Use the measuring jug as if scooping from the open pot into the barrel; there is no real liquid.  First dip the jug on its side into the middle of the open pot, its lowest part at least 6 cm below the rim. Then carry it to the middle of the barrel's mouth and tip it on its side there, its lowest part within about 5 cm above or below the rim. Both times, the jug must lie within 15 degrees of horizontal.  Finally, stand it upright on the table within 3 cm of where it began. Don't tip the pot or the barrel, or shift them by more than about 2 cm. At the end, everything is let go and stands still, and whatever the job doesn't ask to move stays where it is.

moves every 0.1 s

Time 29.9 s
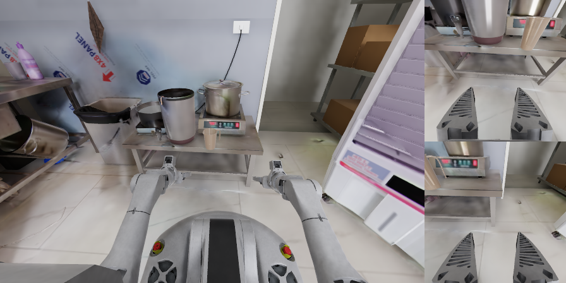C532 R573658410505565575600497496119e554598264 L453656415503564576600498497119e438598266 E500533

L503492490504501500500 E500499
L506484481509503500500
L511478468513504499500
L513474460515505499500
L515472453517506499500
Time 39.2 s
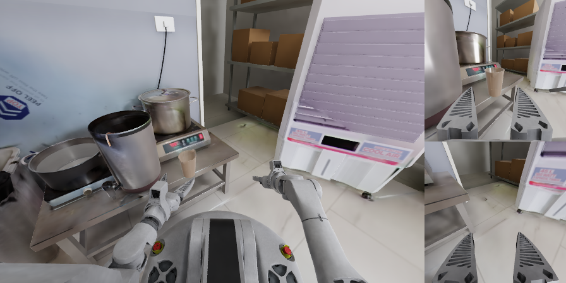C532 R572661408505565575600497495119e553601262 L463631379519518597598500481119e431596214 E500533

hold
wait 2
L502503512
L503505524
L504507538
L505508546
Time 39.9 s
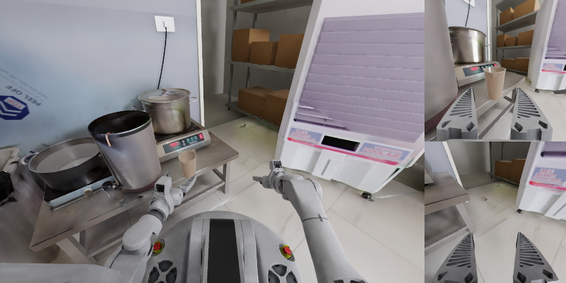C532 R572661408505565575600497495119e553601262 L465634389519518596598500480119e432599223 E500533

L506506548
L505505547
L504503539
L504502533501500499500
L504501525
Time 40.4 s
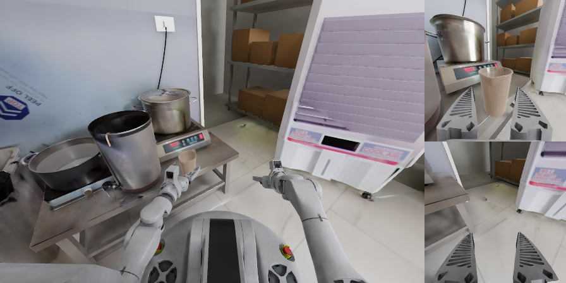C532 R572661408505565575600497495119e553601262 L468638408519518596598500481119e434603242 E500533

L504500521
L504499517
L503499514
L502499508
L501499504
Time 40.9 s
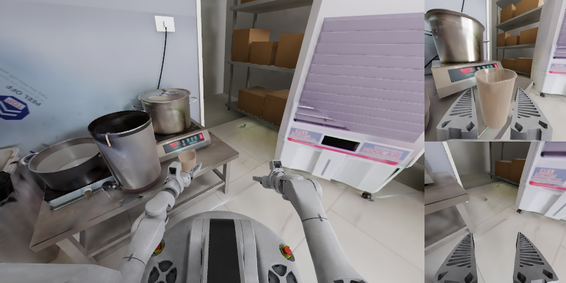C532 R572661408505565575600497495119e553601262 L469638414519518597598499480119e435603248 E500533

L500499502
L500498501
hold
hold
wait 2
L501500501500500500460
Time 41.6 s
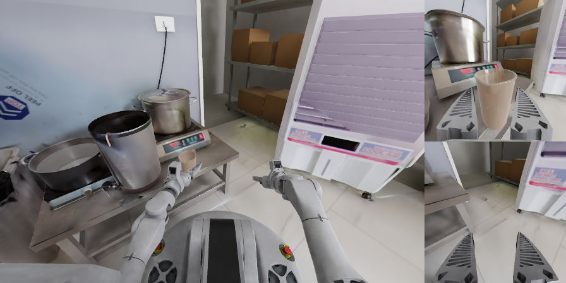C532 R572661408505565575600497495119e553601262 L469637414519517597598499480109e435603248 E500533

L501500500500500500460
L500501500500500501460
L500501500500500501460
L500501500500500500460
L500490500
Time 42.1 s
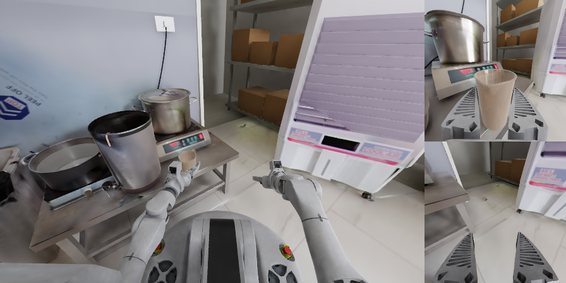C532 R572661408505565575600497495119e553601262 L469637414519517597598500481099e435603248 E500533

L500479500
L499462499501500500490
L499452498
L499443499502499500490
L499439499503499499490
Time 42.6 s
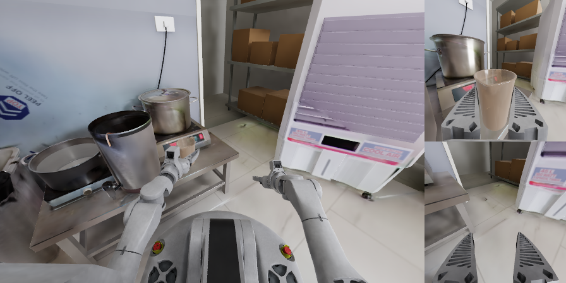C532 R572661408505565575600497495119e553601262 L469614414519515597598500481099e435603247 E500533

L499438499504499499490
L499437499504499500490
L499435500504499500490
L500434501504500499490
L498433501504500499490
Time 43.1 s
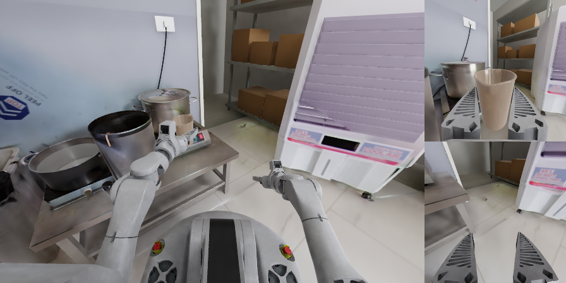C532 R572661408505565575600497495119e553601262 L469583414518509598598500482099e436603252 E500533

L497432500504499499490
L493433499505499499490
L488434499505500499490
L478439497504500499490
L471442496503500500490
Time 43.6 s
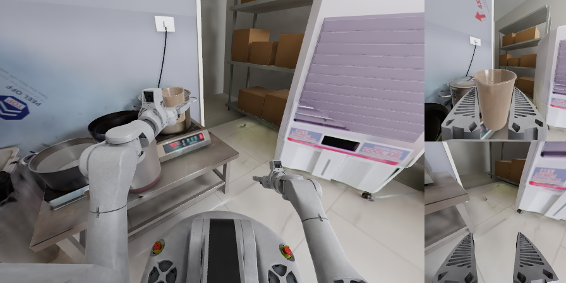C532 R572661408505565575600497495119e553601262 L460552413516503599599500484099e434601266 E500533

L459458494502499500490
L449470493
L444486492500500501490
L444494492499500501490
L443500493497500502490
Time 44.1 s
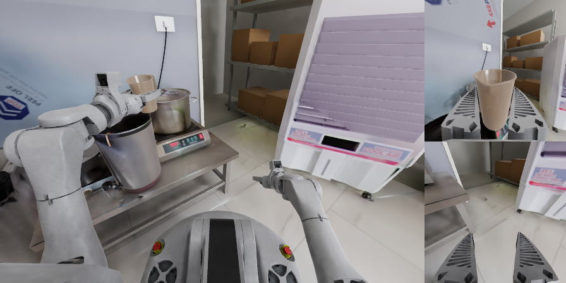C532 R572661408505565575600497495119e553601262 L431543410514503599599500486099e422596269 E500533

L443500493496500502490
L442500492496500503490
L442500492496501504490
L441499492495501504490
L440498492495500504490
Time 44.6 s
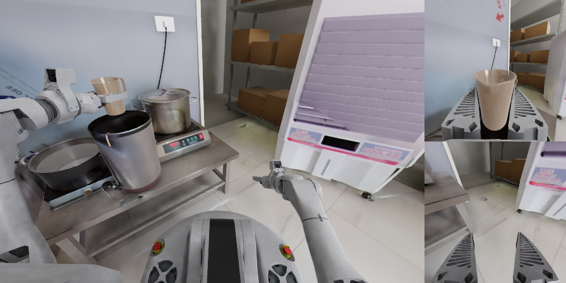C532 R572661408505565575600497495119e553601262 L399544407514512598599504486098e403586265 E500533

L439498492495500505490
L440499492495501505490e462465480
L439501491495501506490
L438504491494500506490
L438507492493500507490
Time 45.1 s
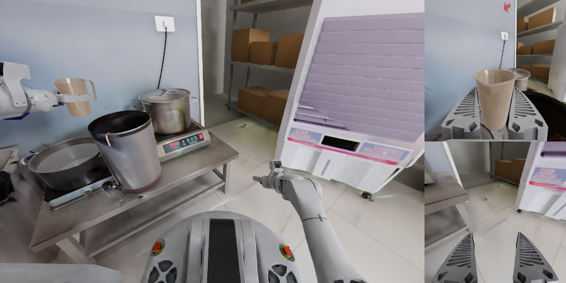C532 R572661408505565575600497495119e553601262 L368545404513522597598511484098e387569258 E500533

L436508491493500509490
L441511492493500510490
L447513494493500510490
L460514496494500509490
L469511497496500508490
